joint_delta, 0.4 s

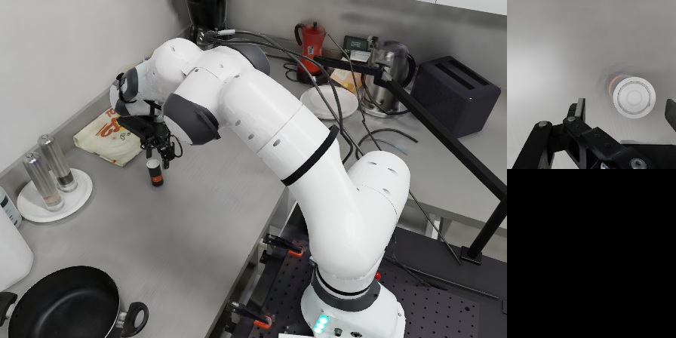R joints -7 58 -25 -80 41 124 59, 651 -253 92, 4 25 -97, 96 -29 -3, 80. Camera -7 456 984, 29 -64 -71, -91 -41 0

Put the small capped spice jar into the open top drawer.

R491529515523518524497501
